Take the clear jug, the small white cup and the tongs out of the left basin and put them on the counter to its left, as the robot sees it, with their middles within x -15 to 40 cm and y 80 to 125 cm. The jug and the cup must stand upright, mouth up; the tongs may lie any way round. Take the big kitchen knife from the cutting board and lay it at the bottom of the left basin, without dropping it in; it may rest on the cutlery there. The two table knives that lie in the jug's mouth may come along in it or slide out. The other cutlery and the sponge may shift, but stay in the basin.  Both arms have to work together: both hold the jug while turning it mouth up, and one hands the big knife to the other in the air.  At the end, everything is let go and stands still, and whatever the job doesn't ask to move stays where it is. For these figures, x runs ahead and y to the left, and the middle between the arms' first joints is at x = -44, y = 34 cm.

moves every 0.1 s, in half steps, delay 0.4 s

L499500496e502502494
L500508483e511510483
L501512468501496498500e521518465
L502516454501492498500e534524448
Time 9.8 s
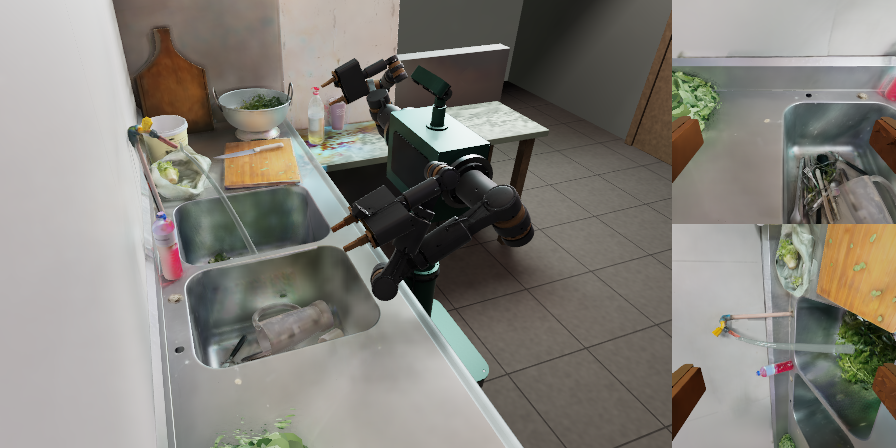C535 R493666711413537469535593513072e551685795 L503666479412537469467501594072e533708488

L502520441499492497500e545530433
L507522433499492497500e560532424
L515524424501490498500e572530413
L520522422499490497500e588526404
L527522420499492496500e604520402
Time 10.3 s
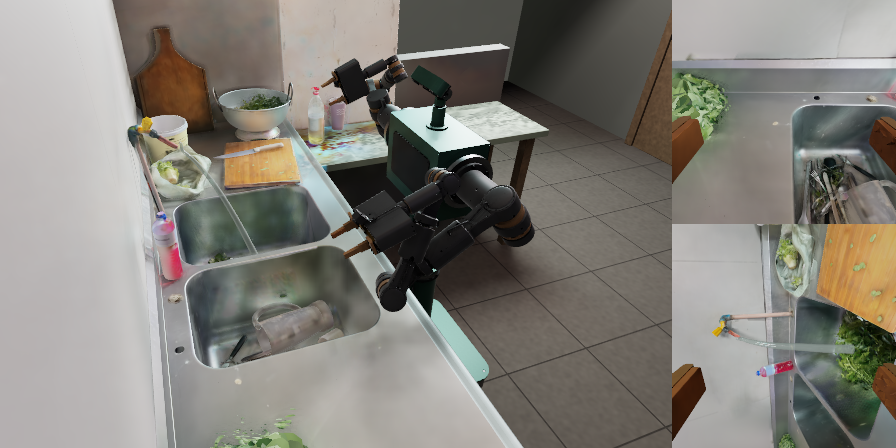C535 R493666711413538469535593513072e551685795 L503667472413536467465502594072e539711479

L532518424501494496500e616510404
L538512431501494498500e624498409
L543508439501494496500e636486411
L545504452503496497500e637468422
L546496466501500496500e642454432
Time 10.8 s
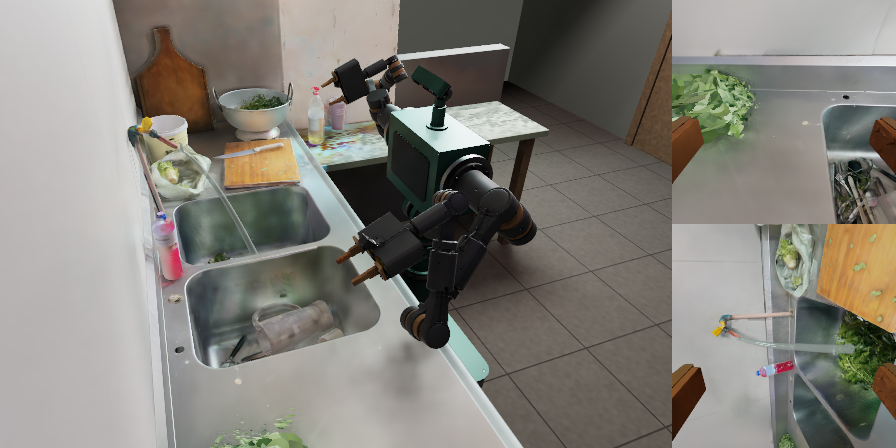C535 R493666711413538469535593513072e551685795 L507671454415537462461503592072e561716456

L545492480502500494500e638436442
L541490498505502493500e629422455
L538486512505504493500e622410468
L532486524506504494500e609402480
L527488537505504491500e597394491
